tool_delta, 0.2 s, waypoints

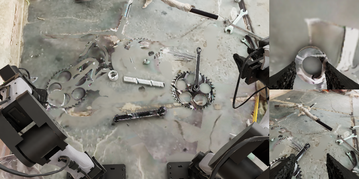R 329 654 363, -39 38 84, 91 1 42, 50. L -371 851 245, -14 99 1, 10 0 99, 46. Camera 865, -2 94 35, 100 2 0

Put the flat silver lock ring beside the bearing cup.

R499500500500500500501 L487502448501500501454
